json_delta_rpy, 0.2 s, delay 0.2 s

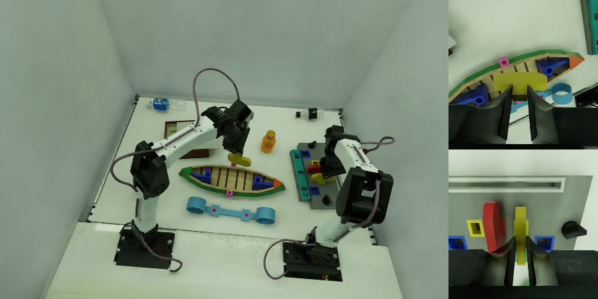R 297 -385 90, 4 -42 -91, -100 -9 0, 14. L 318 -14 184, 32 -34 -88, -36 -91 22, 22. Camera -195 21 944, 56 2 -83, 7 -100 2

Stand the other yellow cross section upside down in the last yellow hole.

{"right": {"position": {"x": -0.6, "y": 0.0, "z": 0.1}, "grip": 0.00}, "left": {"position": {"x": 36.3, "y": -35.1, "z": 6.4}, "rotation": {"roll": -14.3, "pitch": 5.8, "yaw": 1.1}, "grip": 0.00}}
